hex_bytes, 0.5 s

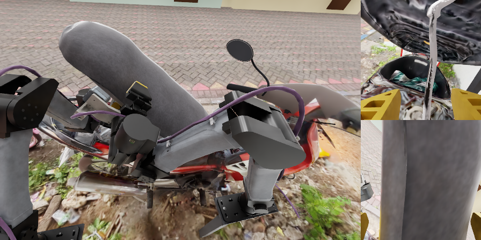R -127 272 342, -19 -14 97, 67 -74 2, 93. L -140 454 455, 99 4 15, 16 -27 -95, 43. Camera 561, 8 71 70, 99 -11 0

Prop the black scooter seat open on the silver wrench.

89B7B16F98898957DD01386280E72386081780D863
